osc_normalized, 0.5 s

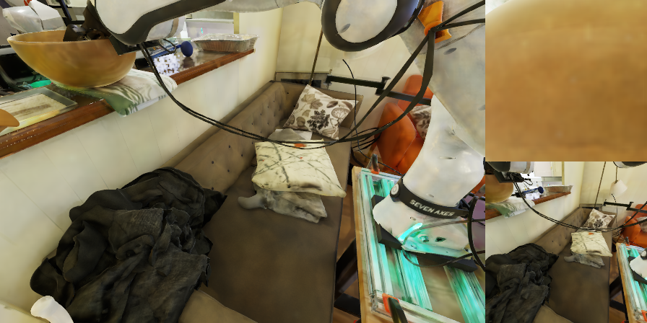R 945 68 690, 79 5 -61, -7 100 -1, 72. Camera 310 481 802, 28 -73 -63, -93 -37 2

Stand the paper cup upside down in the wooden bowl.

[-0.003, 0.003, 0.001, -0.007, -0.002, -0.004, -0.64]
